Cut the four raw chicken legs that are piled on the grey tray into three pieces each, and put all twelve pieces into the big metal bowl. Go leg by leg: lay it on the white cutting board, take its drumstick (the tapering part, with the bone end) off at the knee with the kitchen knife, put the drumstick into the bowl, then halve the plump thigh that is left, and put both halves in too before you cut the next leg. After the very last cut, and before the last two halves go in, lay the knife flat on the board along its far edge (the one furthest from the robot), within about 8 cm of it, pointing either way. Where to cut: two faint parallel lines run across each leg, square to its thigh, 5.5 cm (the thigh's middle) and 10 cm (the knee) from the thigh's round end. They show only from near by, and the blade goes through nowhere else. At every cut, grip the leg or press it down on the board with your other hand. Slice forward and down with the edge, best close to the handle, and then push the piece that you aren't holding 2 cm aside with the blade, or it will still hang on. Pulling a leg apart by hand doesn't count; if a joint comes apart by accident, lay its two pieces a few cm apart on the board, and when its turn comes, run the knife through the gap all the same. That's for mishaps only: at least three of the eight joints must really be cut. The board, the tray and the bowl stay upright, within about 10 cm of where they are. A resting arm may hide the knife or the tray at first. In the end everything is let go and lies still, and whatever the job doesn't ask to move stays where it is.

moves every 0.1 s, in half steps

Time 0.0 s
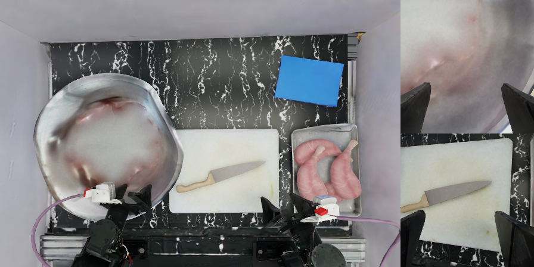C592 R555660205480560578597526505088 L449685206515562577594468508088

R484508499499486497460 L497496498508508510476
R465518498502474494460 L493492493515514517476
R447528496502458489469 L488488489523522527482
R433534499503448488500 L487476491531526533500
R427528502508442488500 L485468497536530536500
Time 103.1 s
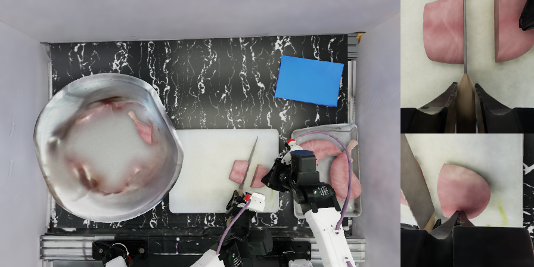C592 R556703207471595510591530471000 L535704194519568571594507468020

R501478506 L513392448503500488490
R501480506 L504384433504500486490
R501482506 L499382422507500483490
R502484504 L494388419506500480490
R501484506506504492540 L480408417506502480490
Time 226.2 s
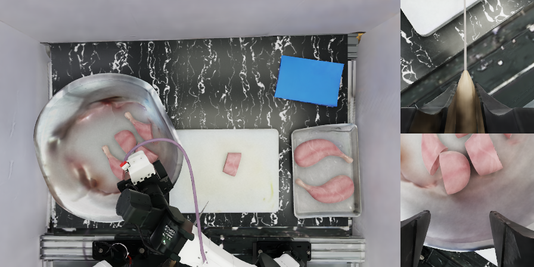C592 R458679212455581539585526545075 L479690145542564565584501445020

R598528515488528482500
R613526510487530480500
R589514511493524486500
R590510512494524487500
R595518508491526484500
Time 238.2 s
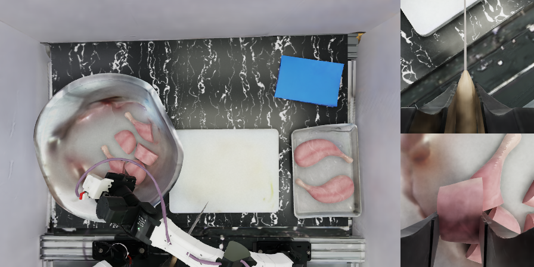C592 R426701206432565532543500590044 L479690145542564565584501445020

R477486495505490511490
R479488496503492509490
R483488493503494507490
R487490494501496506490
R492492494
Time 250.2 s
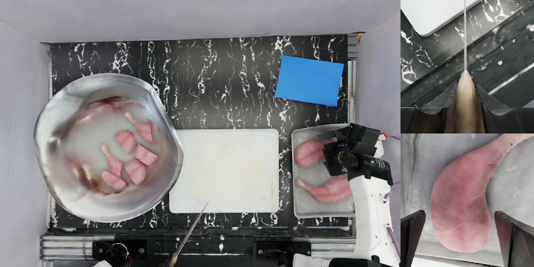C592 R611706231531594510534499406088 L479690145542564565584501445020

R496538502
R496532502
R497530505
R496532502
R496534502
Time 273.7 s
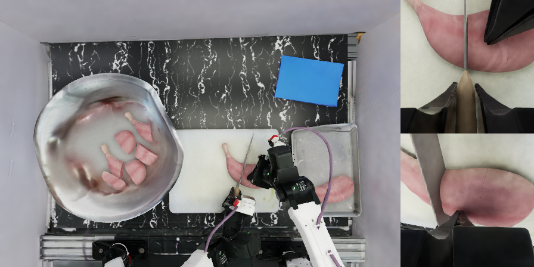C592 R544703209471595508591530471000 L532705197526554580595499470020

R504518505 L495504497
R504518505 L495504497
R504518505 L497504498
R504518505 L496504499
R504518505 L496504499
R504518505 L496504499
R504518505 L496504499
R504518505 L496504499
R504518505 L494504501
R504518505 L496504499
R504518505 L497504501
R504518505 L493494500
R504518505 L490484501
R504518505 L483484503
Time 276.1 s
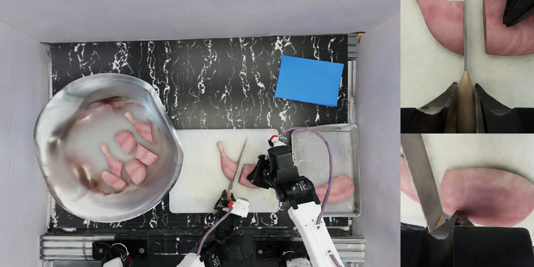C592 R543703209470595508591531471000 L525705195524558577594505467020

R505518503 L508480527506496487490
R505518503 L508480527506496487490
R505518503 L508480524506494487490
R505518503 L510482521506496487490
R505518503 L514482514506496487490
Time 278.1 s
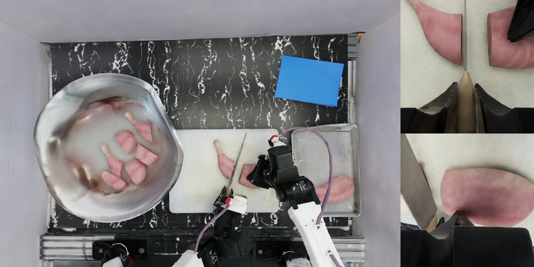C592 R543703209470595508591531471000 L525704198525555579595502469020

R505518503 L503496499
R505518503 L503496499
R505518503 L503496499
R505518503 L503496499
R505516503 L503496499
R505518503
R505518503
R505518503
R505518503
R505516503
R505518503 L503482492
R505516503 L507462486
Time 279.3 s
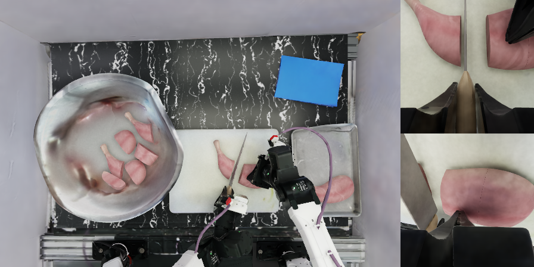C592 R543703209470595508591531471000 L526703198525555580595502469020

R505518503 L501440469
R505518503 L491422456
R505518503 L477418451
R505518503 L464420442
R505518503 L455432437499494497490
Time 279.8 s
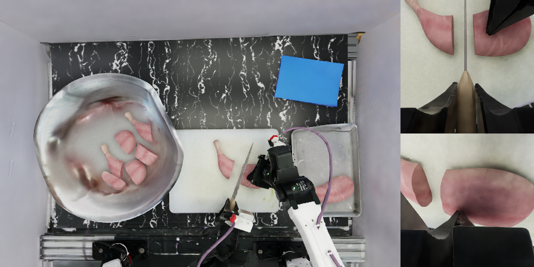C592 R543703209470595508591531471000 L527691190527555579594502466020

R505518503 L445450430500492500490
R505518503 L434470425498496503490
R505518503 L424488426497496505490
R505518503 L412500430496498507490
R505502503 L403514436494500508490
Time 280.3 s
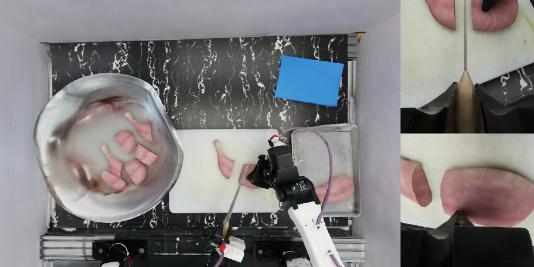C592 R543703209470595508591531471000 L519683175530555578593500464020

R505486503 L400522441494504508490
R505472503 L398526444493506510490
R504452505 L399526445493508510490
R503430507 L402526445493510510490
R502414508 L403530443493510510490
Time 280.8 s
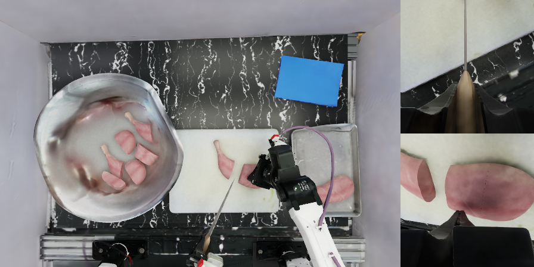C592 R543699210471595507591530471000 L505684163536557574590499457020

R497428508511492495540 L402536442492512512490
R493446503516486494540 L401538444492510512490
R490460501523480491540 L399540445494510513490
R483468508531474489540 L398540447493510514490
R476476515538468489540 L397540449493510514490
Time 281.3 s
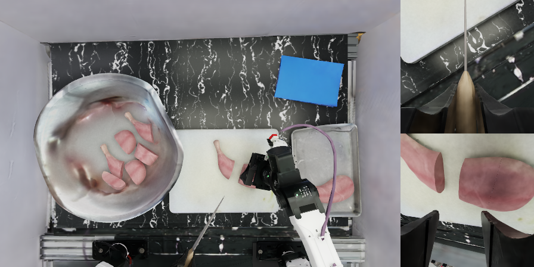C592 R541694211472595512593530480065 L492685150544560567585497447020

R479484517537472491530 L409538464495506516490
R478492522540470490507 L422538477497502515490
R476494529544470491500 L431536488499498516490
R470492535550464490500 L445536500502496516490
R464488541554462490500 L455532506502496516490
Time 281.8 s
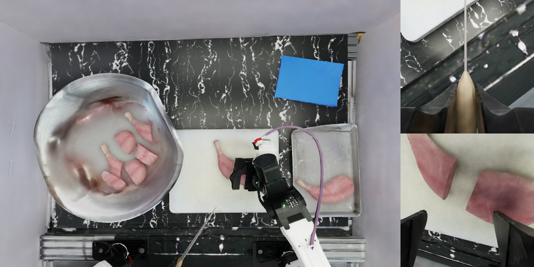C592 R536697212473593524596527503083 L484687144547563563582496443020

R463486545559462491500 L463528512503494514490
R462484547562462490500 L468526512503496514490
R461484548562462490500 L468526512506496513490
R461478551560462492500 L470526513506496513490
R471474548549472494500 L472522510504498512490
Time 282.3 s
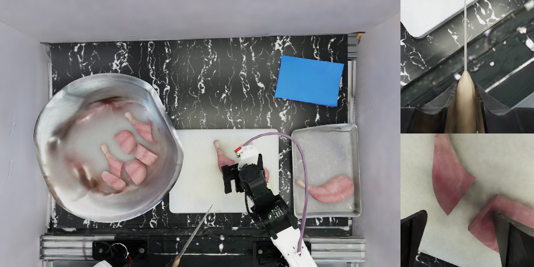C592 R530700215470587539594518530083 L481689144544564564583499444020

R470472549548474496500 L482514509503498509490
R473472544545478497500 L492506504
R472474539543478497500
R475474534537482498500
R476468537537482498500
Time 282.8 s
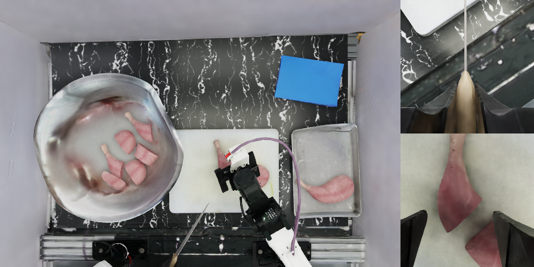C592 R526702218466581548589510544083 L479690145541564565583502445020

R477466535537484498500
R476470532535482497500
R478470529533484498500
R482466527526490500500
R486466524523494501500
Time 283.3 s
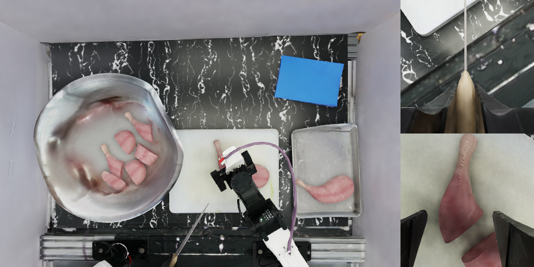C592 R524702220463576554585504553083 L479690145541564565583502445020

R488468521518496502500
R491470518516498501500
R492470516513498502500
R493472514513498502500
R493472514513498502500
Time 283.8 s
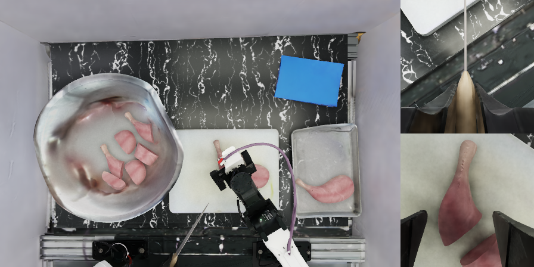C592 R523701221463574556584502554083 L479690145541564565583502445020

R494474513511500502500
R496482509508500503500
R498492506
R499498502
hold
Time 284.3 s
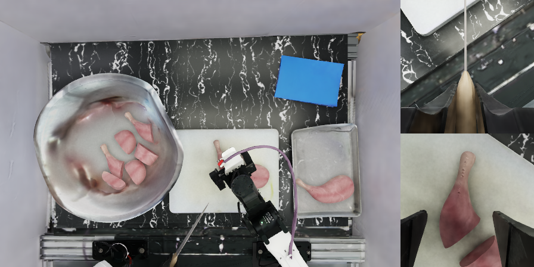C592 R522698223462571559584500554083 L479690145541564565583502445020

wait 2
R493510503
R487518508
R487532508
R489548505
R493558503
R499564497
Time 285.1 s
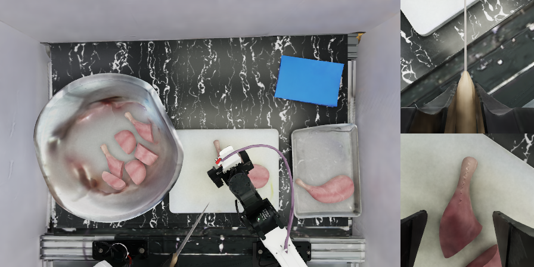C592 R521701224461570560584500555083 L479690145541564565583502445020

R501560496495502497500
R499556497
R499546497
R499542497
R502534494
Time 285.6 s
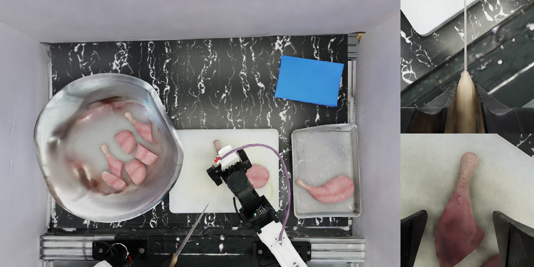C592 R521706225461570560584499554083 L479690145541564565583502445020

R502530494
R503528492494502498460
R504528491494502498460
R504530491492502497460
R505530489492502497460
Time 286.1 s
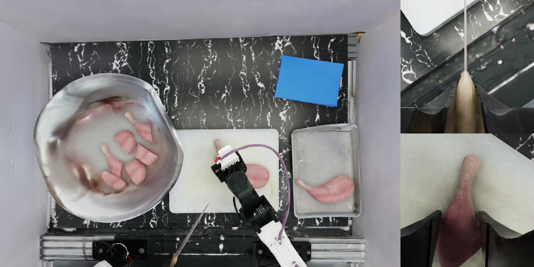C592 R520706225461569561584499554047 L479690145541564565583502445020

R505530489492502497460
R506530487491500496460
R507530486491500496490
R508510484489500495490
R507488483489498495490
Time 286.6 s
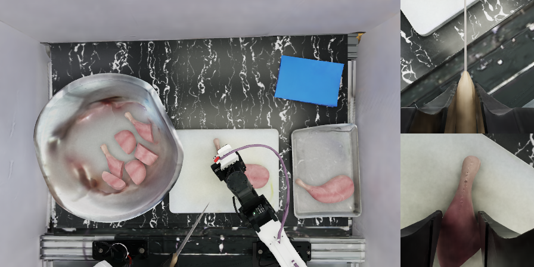C592 R520706226460567563584499554046 L479690145541564565583502445020

R500448486491494496490
R491406489492492497490
R461374501498488503490
R429344520508486510490
R431362524513486513490
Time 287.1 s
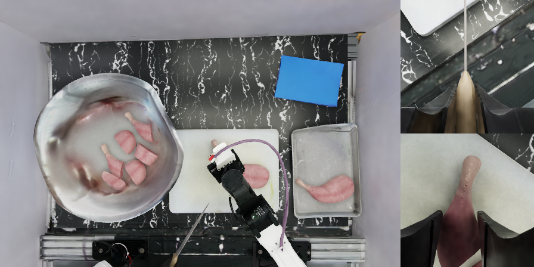C592 R515696227460571558582499557045 L479690145541564565583502445020

R422368527514486514490
R422382527511486512490
R399380536511484512490
R378376546514482514490
R384400541514484514490
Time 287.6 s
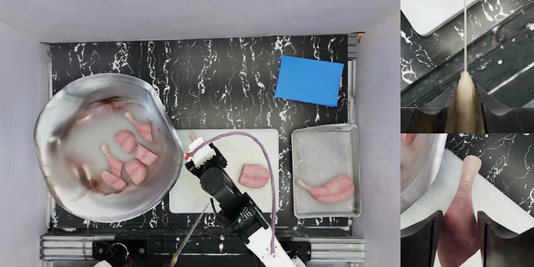C592 R498679234452565559577500564044 L479690145541564565583502445020

R397424535511486512490
R410440531509488511490
R437446523508492510490
R434444528511492512490
R426444528513492513490
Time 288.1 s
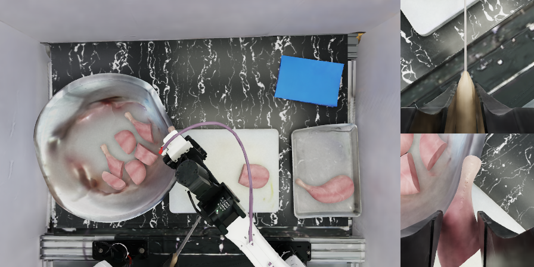C592 R484679238448564557573500568044 L479690145541564565583502445020

R407442539515490517490
R425444530513492516490
R426446528513492516490
R423440533515492517490
R404432544518490519490
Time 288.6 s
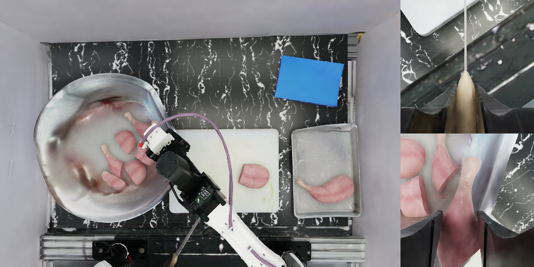C592 R470681244444561556571500571044 L479690145541564565583502445020

R424434531515492517490
R431456524513490513490
R437474523509492511490
R426478532513492513490
R435500526509492511490
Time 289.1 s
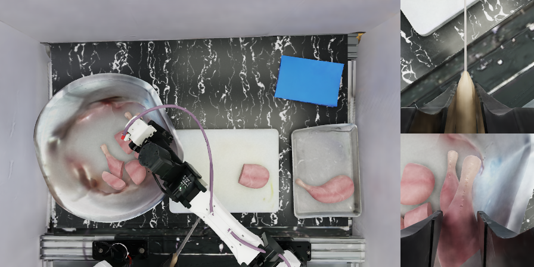C592 R457686249440558556568500573044 L479690145541564565583502445020

R450516515506492506490
R463514512506494506490
R468482515508496510490
R472468517511496512490
R468454520513496513490
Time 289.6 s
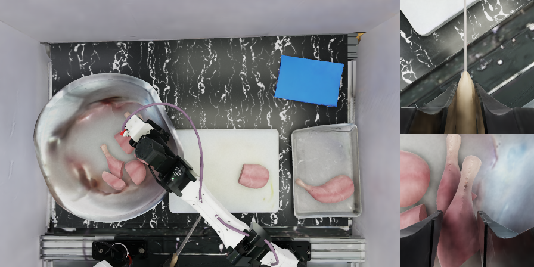C592 R454700249443563552567500574044 L479690145541564565583502445020

R472464517511496512490
R473472516509496511490
R476474511508496510490
R479480510507496507490
R480486508506496506490
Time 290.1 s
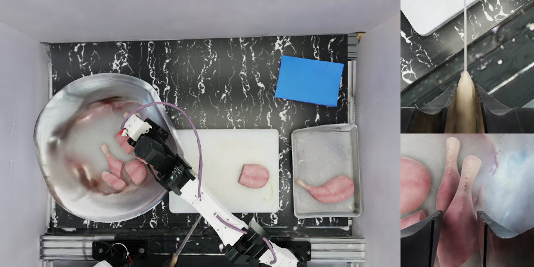C592 R453700250441561553567500574044 L479690145541564565583502445020

R481494507504496505490
R484500506502496504490
R485504504
R487508501
R490508501
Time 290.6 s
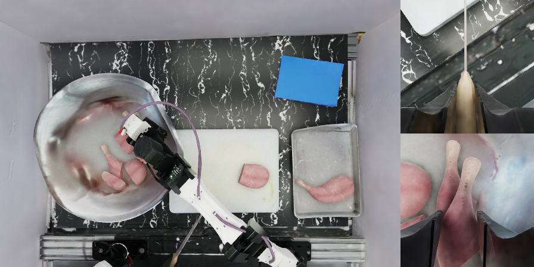C592 R452700251440559554567500574043 L479690145541564565583502445020

R491508499
R494508498
R495508497
R495508497
R495508497
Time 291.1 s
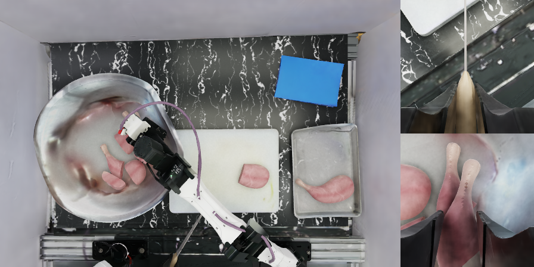C592 R451700252440559555567500574042 L479690145541564565583502445020

R495508497
R498508496
R498508496
R499510494
R499508494
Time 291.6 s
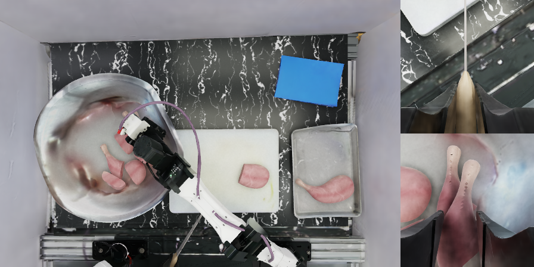C592 R450700252439558555567500574042 L479690145541564565583502445020

R502508494
R502508494
R502508494497498498517
R502508494497498498517
R502508494497500498516
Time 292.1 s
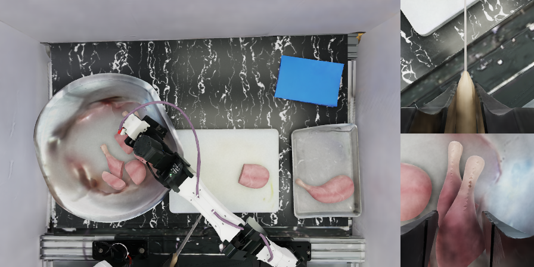C592 R450703251440560552566500575056 L479690145541564565583502445020

R504494498
R503466507505504503500
R503456517508504506500
R503456517508504506500
R507434512508504506500
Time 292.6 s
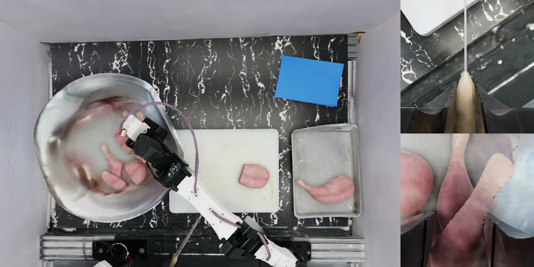C592 R450707249440563550565501576057 L479690145541564565583502445020

R508414506508504506500
R516388494503506507500
R524366489500510507500
R530356484497514508500
R547376476490520508460
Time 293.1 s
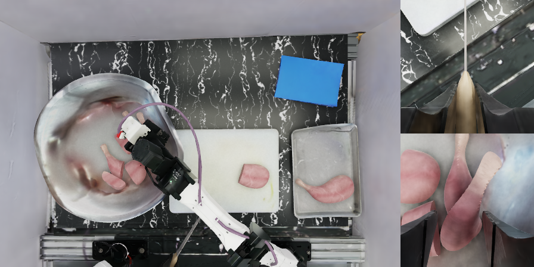C592 R454695246442565549566502575052 L479690145541564565583502445020

R567400475486524507460
R584424471481528507460
R572452483482524505480
R576466490482526505485
R579476490481526504500
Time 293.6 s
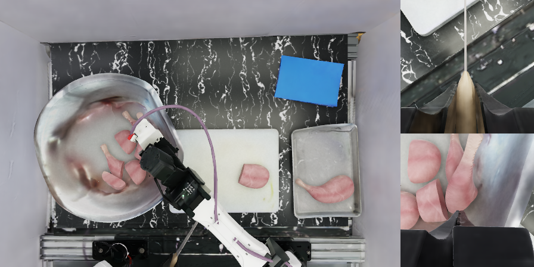C592 R465685240447569549574511566000 L479690145541564565583502445020

R594484478476528503500
R575474485482524505500
R575464485484524509500
R574464482484524509500
R587476474478526507500
